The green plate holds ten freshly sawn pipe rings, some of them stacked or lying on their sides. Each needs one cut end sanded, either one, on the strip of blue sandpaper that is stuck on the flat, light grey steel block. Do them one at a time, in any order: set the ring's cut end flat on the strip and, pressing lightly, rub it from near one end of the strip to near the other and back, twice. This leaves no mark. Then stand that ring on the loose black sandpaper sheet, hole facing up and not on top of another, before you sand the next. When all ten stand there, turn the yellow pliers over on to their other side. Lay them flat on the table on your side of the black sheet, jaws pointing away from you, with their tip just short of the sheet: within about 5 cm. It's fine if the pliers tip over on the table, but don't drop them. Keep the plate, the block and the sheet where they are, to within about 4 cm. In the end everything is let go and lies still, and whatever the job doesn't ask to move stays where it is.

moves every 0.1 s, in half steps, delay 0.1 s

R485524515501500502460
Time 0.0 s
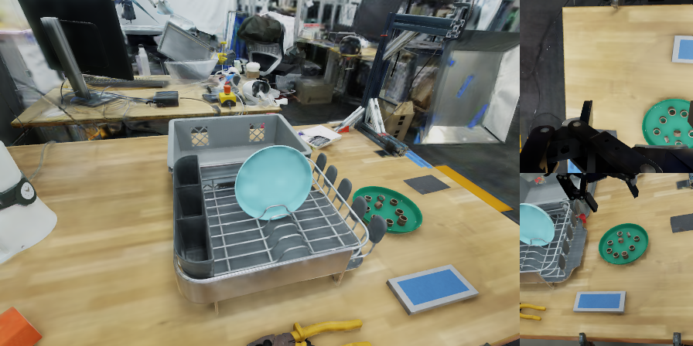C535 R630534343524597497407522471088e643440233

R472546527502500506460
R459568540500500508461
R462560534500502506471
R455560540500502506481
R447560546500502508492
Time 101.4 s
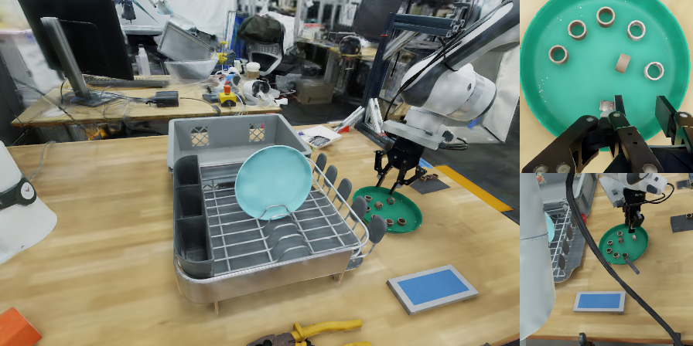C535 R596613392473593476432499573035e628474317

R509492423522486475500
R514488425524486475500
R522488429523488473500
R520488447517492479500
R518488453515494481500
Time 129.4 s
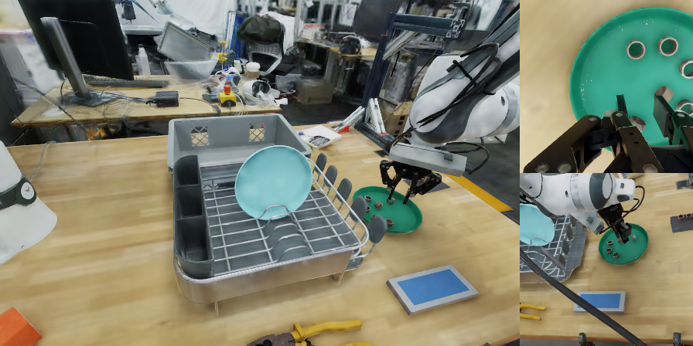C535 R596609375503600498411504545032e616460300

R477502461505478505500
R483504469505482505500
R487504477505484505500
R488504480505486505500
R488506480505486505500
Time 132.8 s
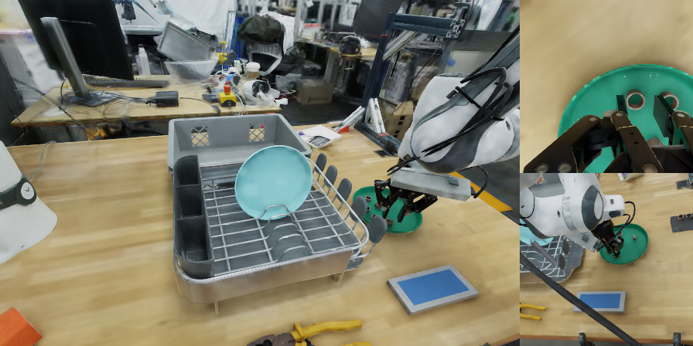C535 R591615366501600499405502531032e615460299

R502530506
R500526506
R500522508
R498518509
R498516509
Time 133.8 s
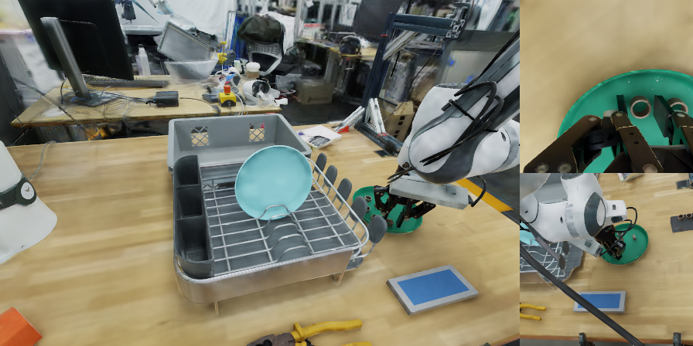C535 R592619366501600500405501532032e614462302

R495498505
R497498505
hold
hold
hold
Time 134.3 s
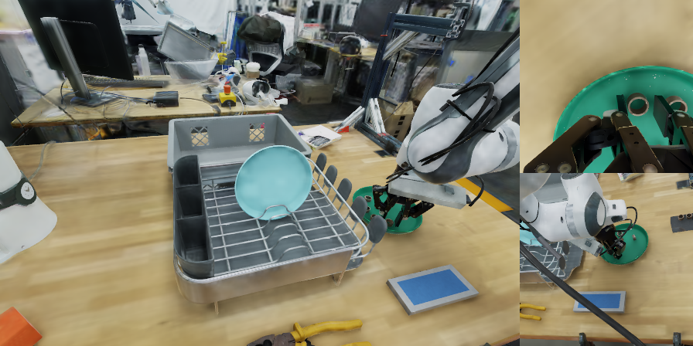C535 R591619367501600500405500532032e613463302

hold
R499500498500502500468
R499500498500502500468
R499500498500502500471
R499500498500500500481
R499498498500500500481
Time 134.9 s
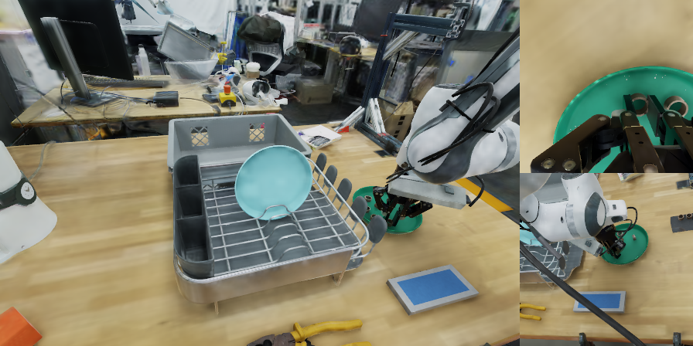C535 R591619367500600500405500532019e614462301

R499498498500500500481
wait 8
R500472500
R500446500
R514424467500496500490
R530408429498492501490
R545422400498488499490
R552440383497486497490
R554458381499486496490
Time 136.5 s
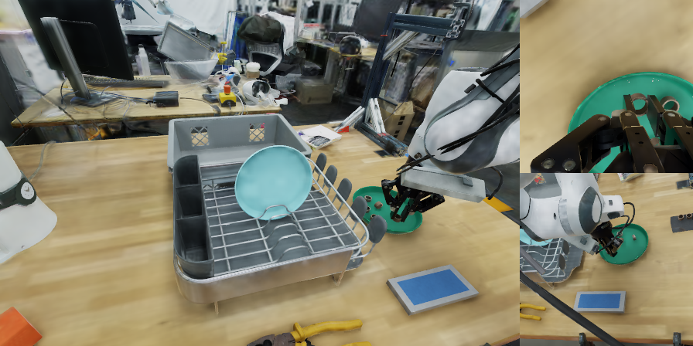C535 R593610361499600500405499530019e618456295

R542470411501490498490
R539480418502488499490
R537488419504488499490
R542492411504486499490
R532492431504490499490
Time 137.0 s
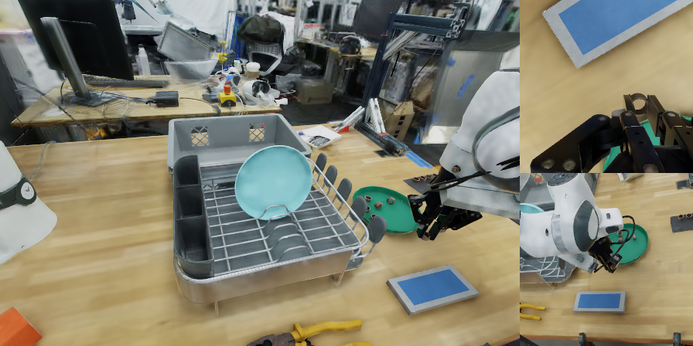C535 R600608345500600498403501525019e622449286

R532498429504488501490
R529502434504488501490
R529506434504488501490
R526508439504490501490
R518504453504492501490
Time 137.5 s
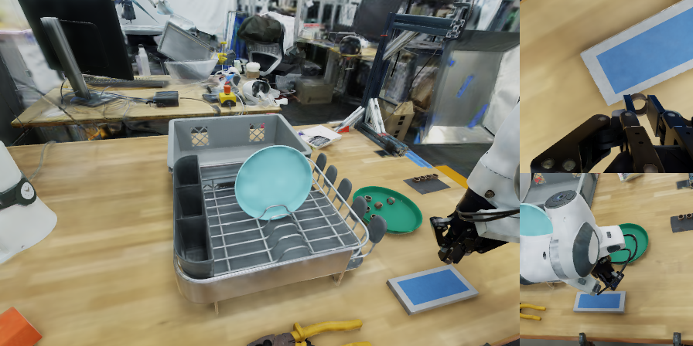C535 R606610332501600498402501519019e624447283

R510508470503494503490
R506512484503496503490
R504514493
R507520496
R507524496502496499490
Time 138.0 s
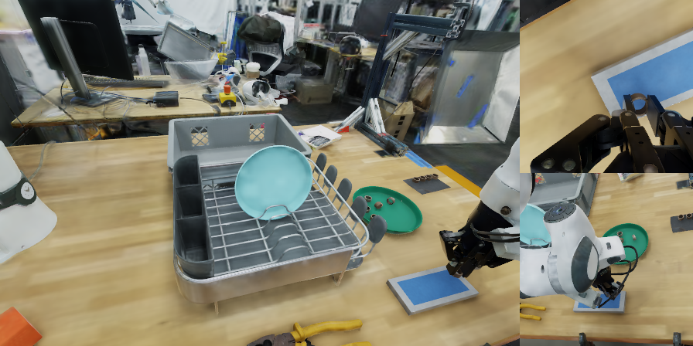C535 R607612327500600499402500517019e624447284

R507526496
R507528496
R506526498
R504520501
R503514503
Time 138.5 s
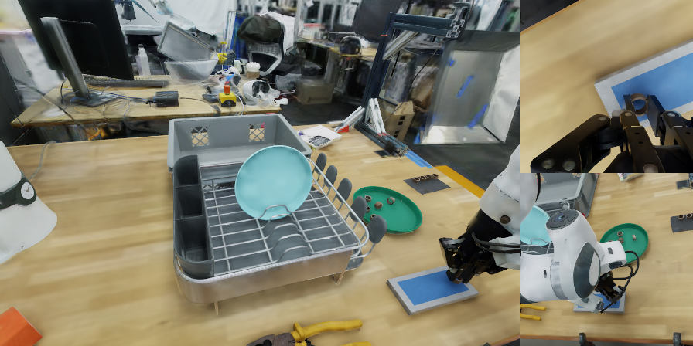C535 R608615325500600499401501516019e623449287

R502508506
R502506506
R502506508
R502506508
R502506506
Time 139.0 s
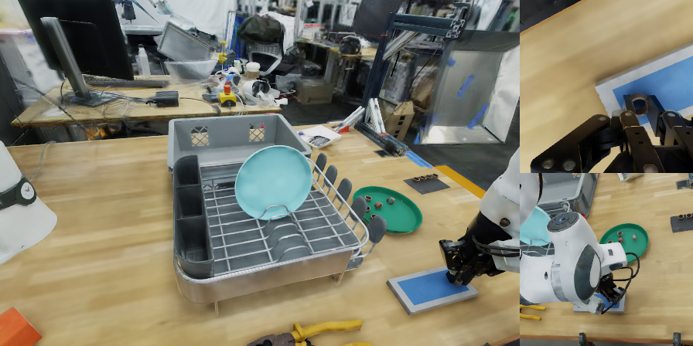C535 R608616325500600499401501516019e622450288

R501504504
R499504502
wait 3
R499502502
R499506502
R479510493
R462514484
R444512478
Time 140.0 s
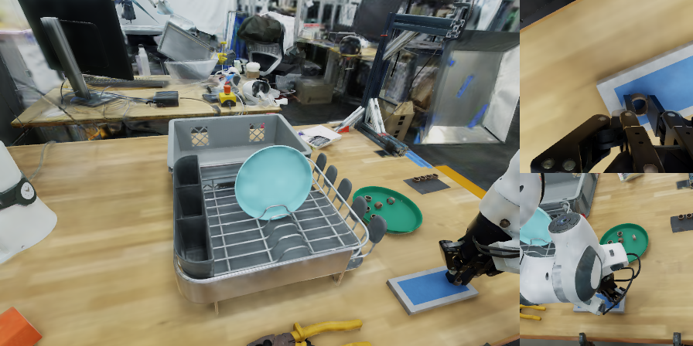C535 R608617325500600500401500516019e622450289

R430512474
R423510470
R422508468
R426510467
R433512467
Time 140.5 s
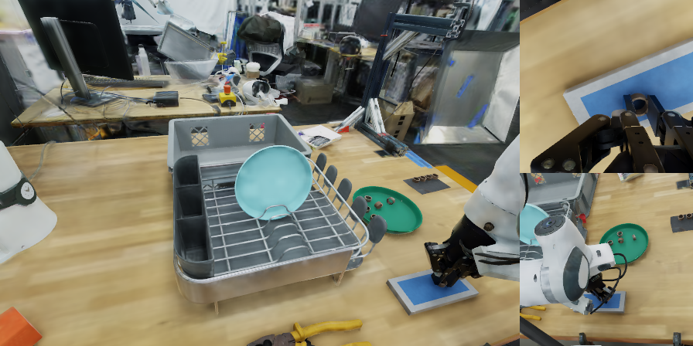C535 R598617324499600501401499514019e618451287

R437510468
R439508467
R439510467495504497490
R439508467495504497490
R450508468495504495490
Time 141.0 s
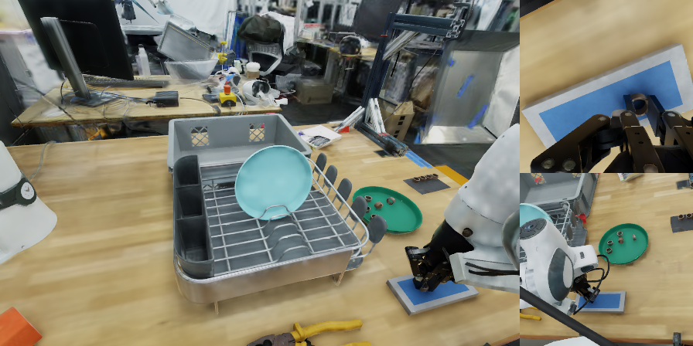C535 R587617321498600503401498514019e612451284

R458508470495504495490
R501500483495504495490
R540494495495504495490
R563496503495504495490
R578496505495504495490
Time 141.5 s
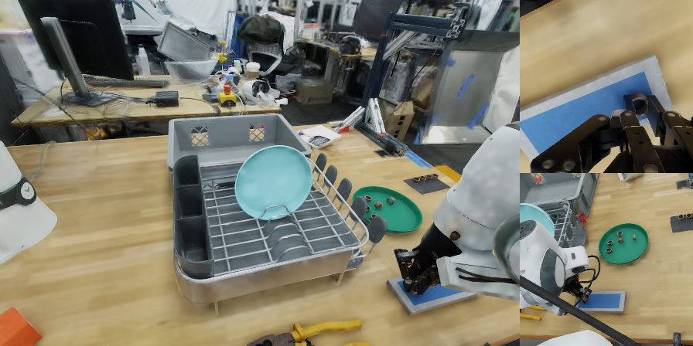C535 R583617320498600503401497514019e610452283

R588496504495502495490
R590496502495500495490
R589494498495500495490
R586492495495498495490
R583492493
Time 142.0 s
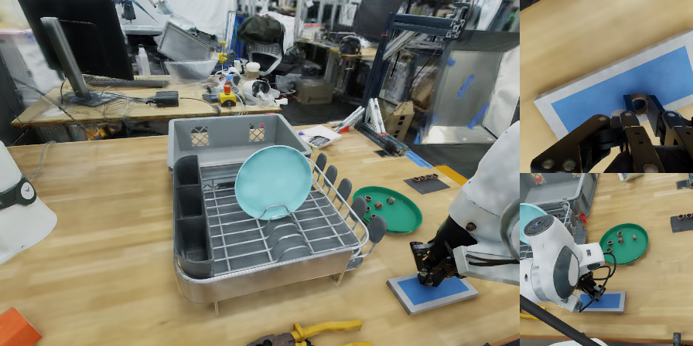C535 R593617324499600502401498516019e615451286

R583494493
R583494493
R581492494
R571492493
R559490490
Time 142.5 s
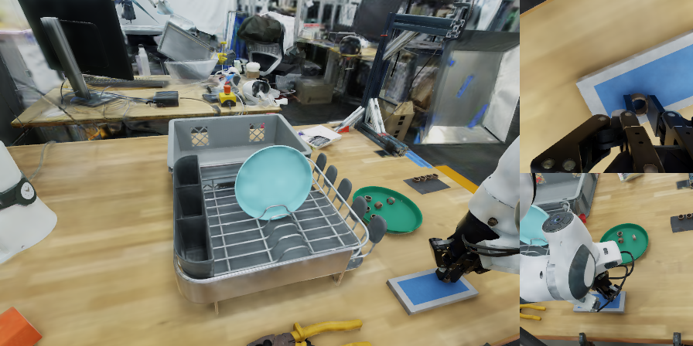C535 R606617327500600501401500516019e620451289

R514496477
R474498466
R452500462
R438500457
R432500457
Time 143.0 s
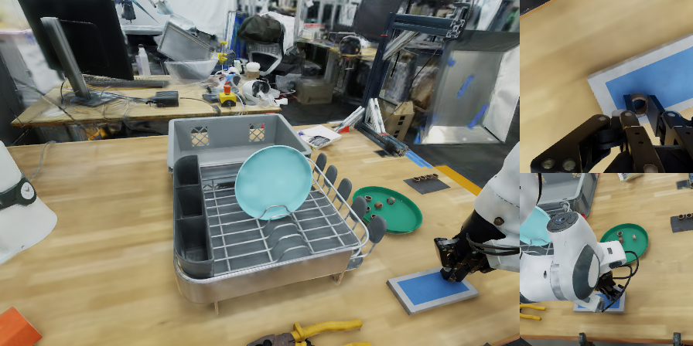C535 R605617327500600501401500514019e621451289

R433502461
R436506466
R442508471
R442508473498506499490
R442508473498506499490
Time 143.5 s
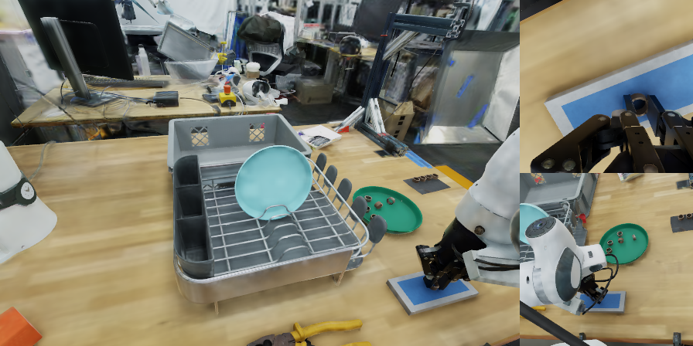C535 R593617322499600502401499513019e614451285

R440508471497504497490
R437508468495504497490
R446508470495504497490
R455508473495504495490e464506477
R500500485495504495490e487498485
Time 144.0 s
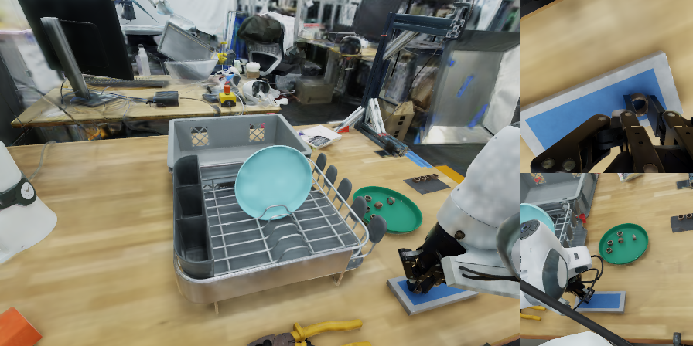C535 R584617320498600503401498514019e611451283

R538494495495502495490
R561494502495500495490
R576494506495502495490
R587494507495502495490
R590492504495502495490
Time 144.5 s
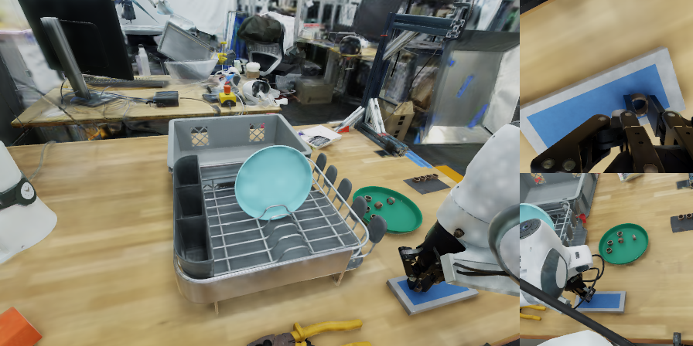C535 R587617322498600503401498515019e611451284

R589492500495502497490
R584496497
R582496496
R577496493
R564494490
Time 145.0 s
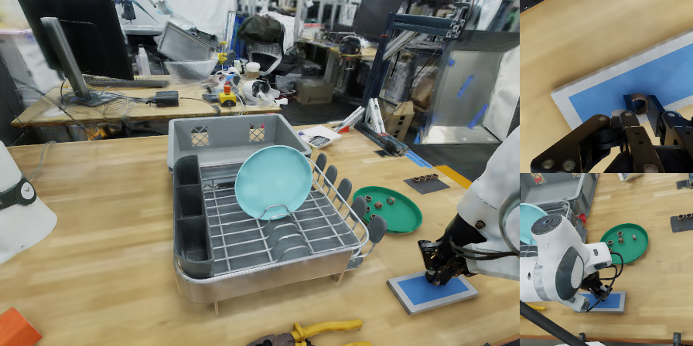C535 R598617325499600502401499516019e616451287

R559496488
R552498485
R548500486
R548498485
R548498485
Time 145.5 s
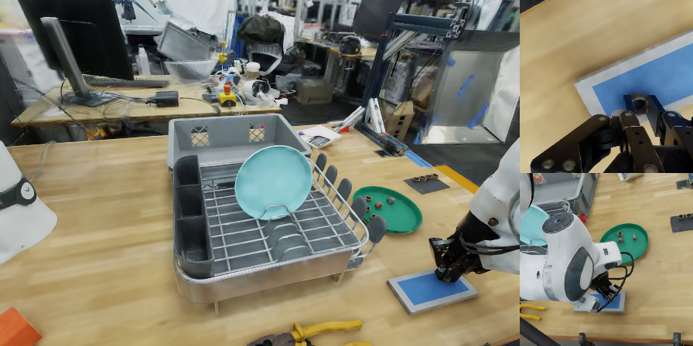C535 R603617327499600502401498516019e620451289

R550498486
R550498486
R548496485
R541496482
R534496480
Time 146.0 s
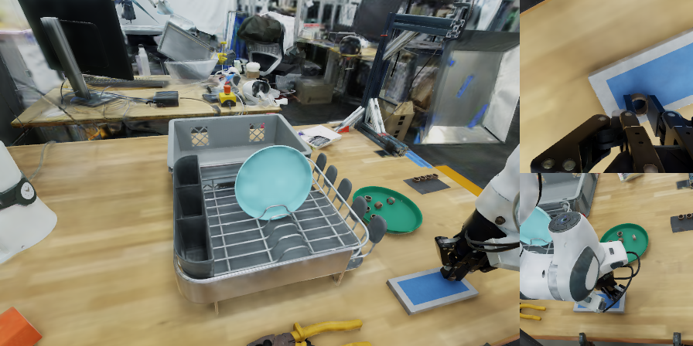C535 R607617328499600502401498516019e622451290

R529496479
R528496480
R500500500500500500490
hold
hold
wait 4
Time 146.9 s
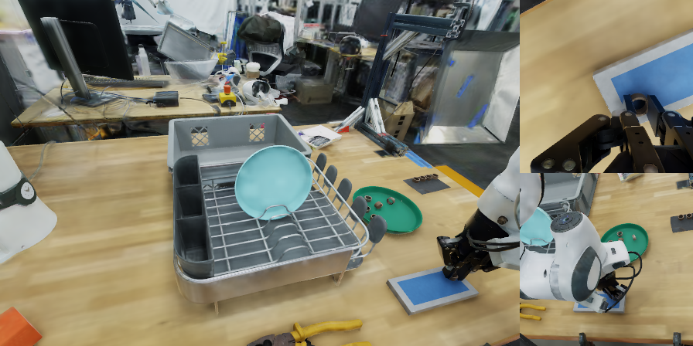C535 R608617328499600502401499516019e622451290

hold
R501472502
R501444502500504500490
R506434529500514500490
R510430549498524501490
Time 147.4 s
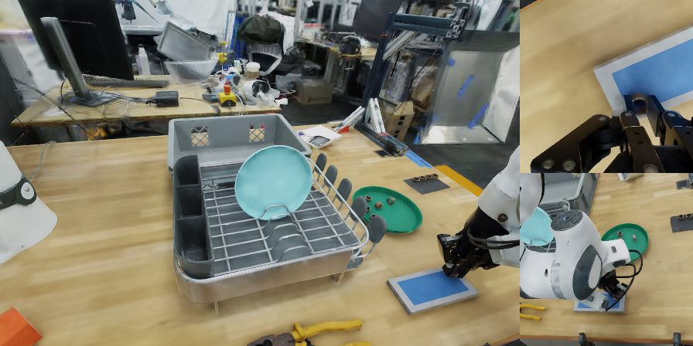C535 R609615331499600503401499517019e623450288

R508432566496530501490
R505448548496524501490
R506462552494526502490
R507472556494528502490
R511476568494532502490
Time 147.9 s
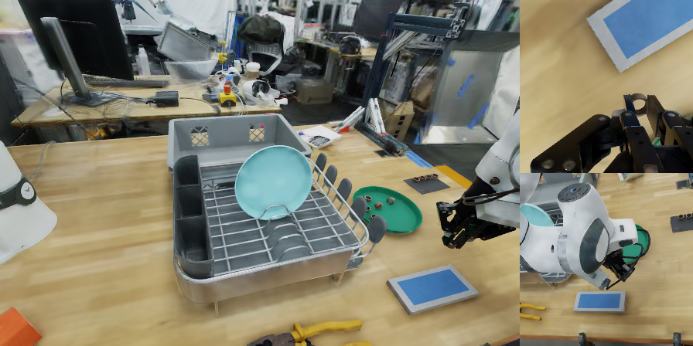C535 R611607343499600504405498531019e625447284

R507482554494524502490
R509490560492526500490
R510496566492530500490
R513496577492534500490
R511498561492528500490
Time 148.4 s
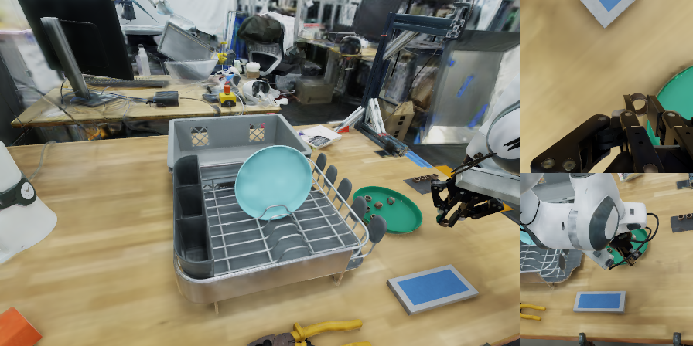C535 R614605358500600504412498548019e625449287

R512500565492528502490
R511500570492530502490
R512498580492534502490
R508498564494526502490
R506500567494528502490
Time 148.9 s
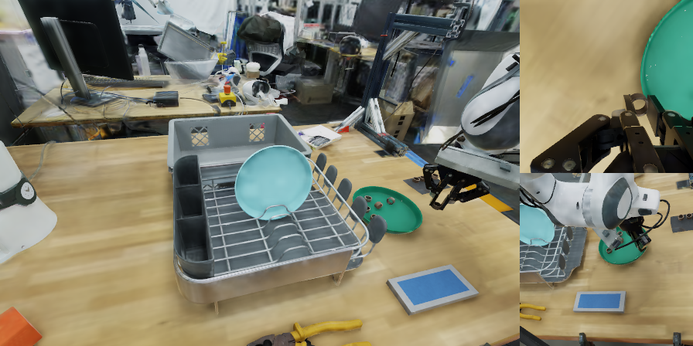C535 R618605370500600504421498561019e624453293

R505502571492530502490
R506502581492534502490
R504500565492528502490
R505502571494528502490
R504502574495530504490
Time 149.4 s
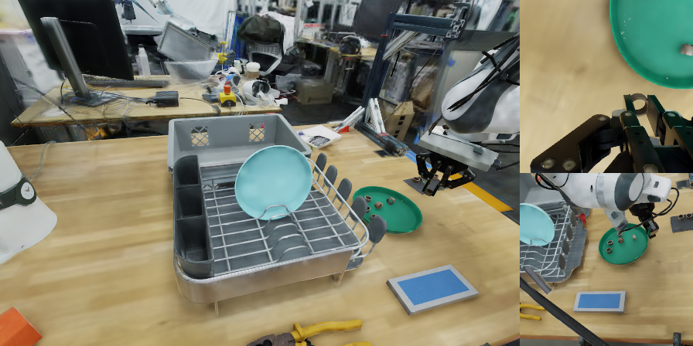C535 R621606384501600503432498573019e622458300

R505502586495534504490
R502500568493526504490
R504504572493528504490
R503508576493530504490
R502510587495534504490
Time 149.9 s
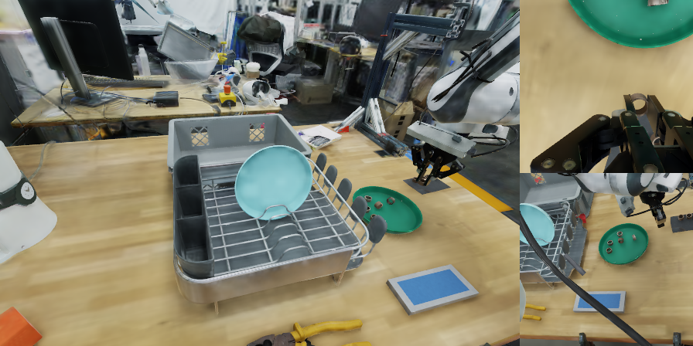C535 R624607398501600503445499584019e621465308

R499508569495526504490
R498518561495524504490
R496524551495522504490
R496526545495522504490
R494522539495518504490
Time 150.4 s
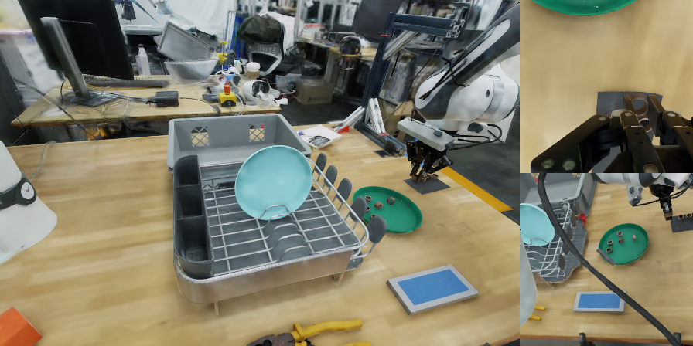C535 R627612410501600502459499591019e620474315

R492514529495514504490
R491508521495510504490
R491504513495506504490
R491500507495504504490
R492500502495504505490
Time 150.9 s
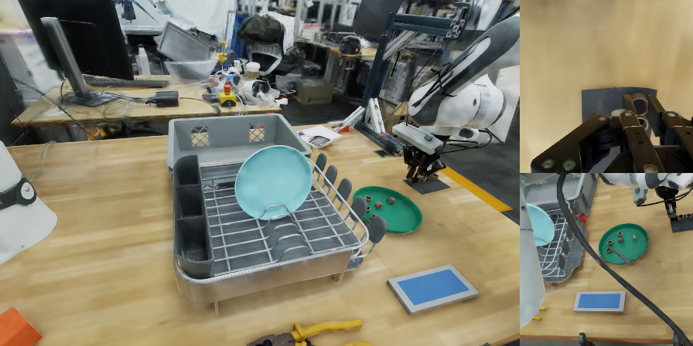C535 R629618414502600502464499593019e620481319

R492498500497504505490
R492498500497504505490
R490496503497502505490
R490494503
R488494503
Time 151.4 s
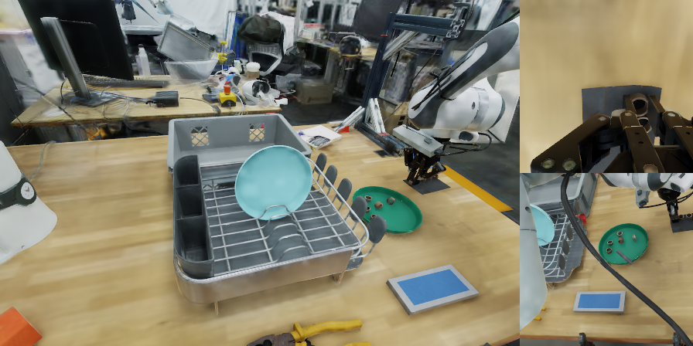C535 R630620414502600501465500594019e620483320

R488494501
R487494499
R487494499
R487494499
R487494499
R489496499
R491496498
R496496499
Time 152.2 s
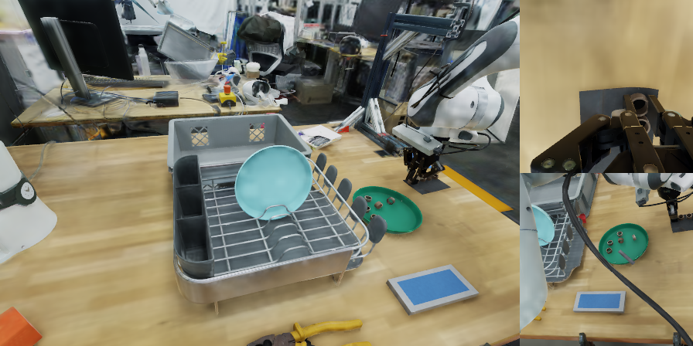C535 R629620414500600500466500594019e620483320

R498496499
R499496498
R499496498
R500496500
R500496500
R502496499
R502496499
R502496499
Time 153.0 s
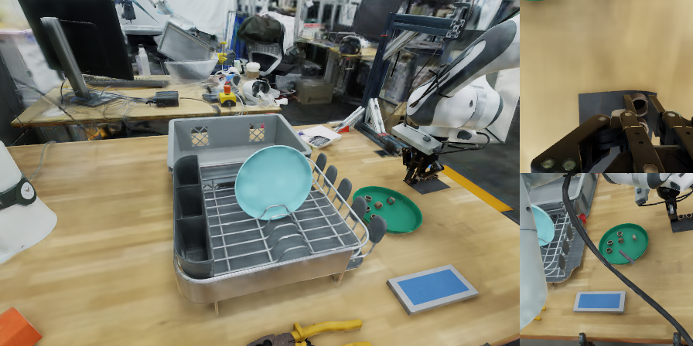C535 R629620414500600500465500594019e620483320

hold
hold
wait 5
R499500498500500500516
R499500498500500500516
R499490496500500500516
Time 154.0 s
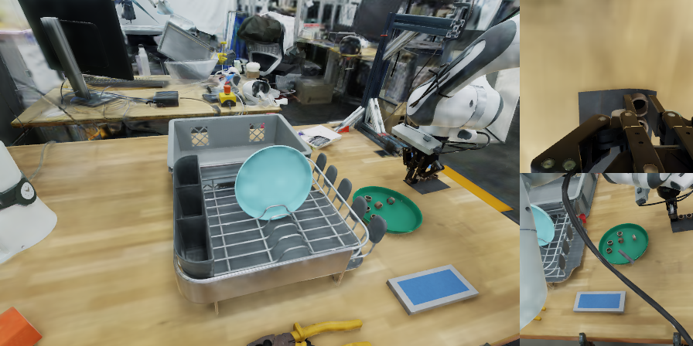C535 R629620415500600500465500594022e620483320

R500480494500500500508
R498452492
R497426488501498498500
R477424469506490492500
R458432447510484485500
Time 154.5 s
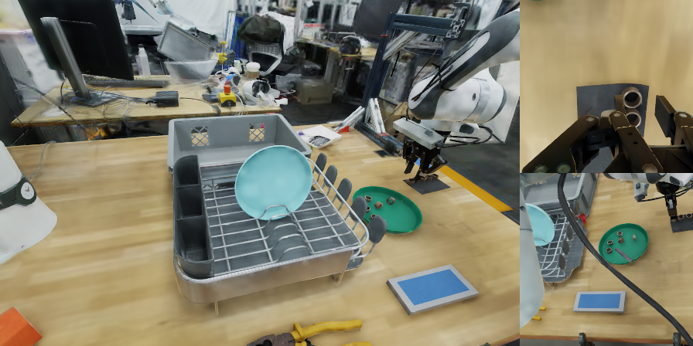C535 R628614416501600501465499594035e619480318

R443446429513480480500
R434466421516478477500
R432482420516478477500
R435490418518478476500
R439496424518478476500
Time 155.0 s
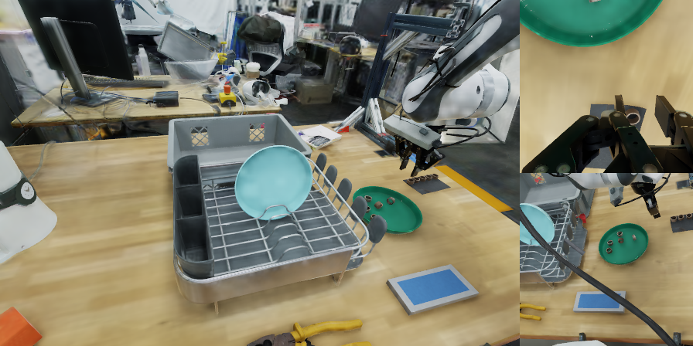C535 R616606405511599508453498588035e610470307

R443500431516478477500
R450502439515480479500
R457502452514482484500
R469510465513486486500
R481516478511490489500
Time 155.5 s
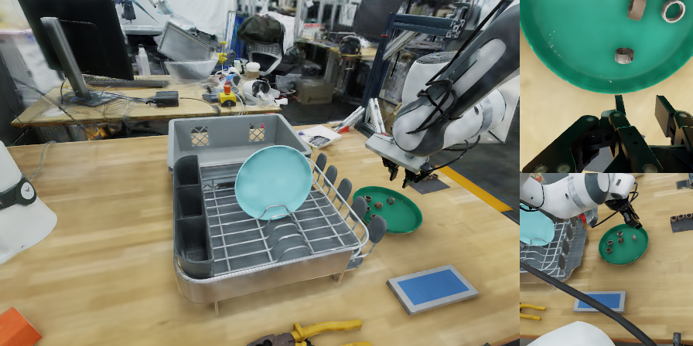C535 R605607393523596517442500581035e598468296

R490520488510492491500
R495522497510492493500
R496524501509492493500
R495524504509492493500
R493524504509492493500
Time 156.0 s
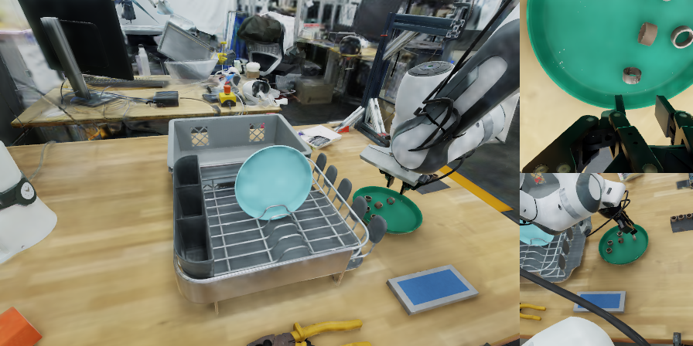C535 R602609389526595519439501579035e594468293

R490524503509492493500
R493520504509494493500
R495516505509494493500
R498512509507496496500
R499510511508496498500
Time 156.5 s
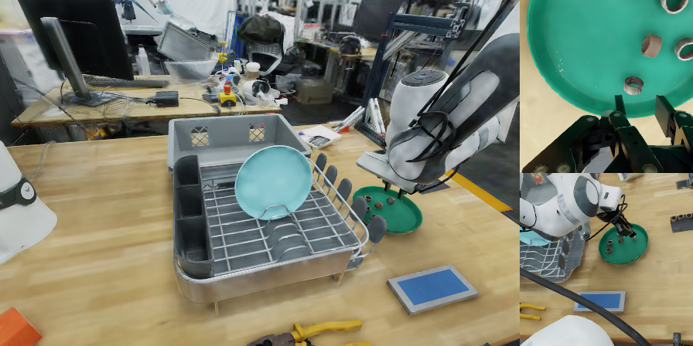C535 R601611388528594521437502578035e591470292

R499508511508496498500
R499508511508496498500
R500508506506498498500
R499508504
R499504502
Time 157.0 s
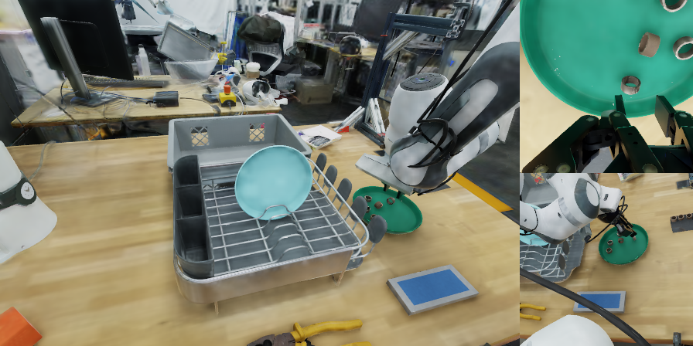C535 R601612389529593524436500577035e590471292

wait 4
R500508500
R499518498498502501500
R499524498
R499528498
R497530497
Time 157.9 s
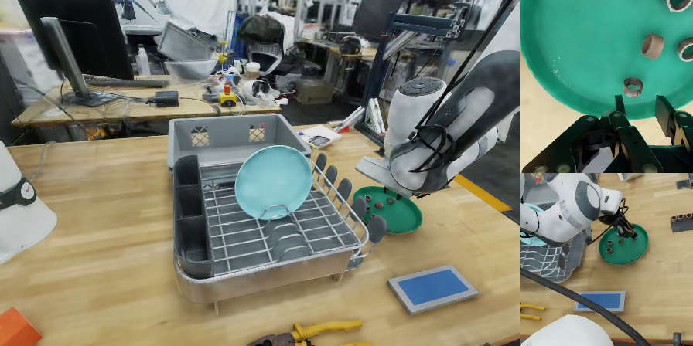C535 R601614389530592524436500577035e589473293

R495530497
R495524497
R495522497
R495522497
R495518497
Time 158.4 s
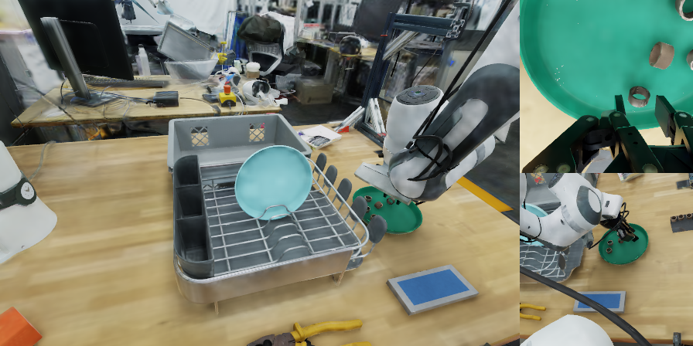C535 R602617388531592524436501577035e588475293

R495516497
R496514499
R496512499
R496510499
R496508499
